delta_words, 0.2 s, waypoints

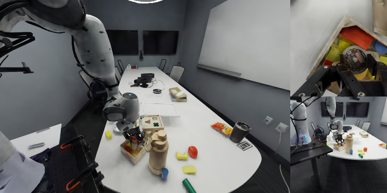R -73 537 397, 0 100 1, 99 0 -13, 44. Camera 597, 0 45 89, 100 1 0

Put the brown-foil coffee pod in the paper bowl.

R left 3 up 1 near 2 tipnear 1 close 40
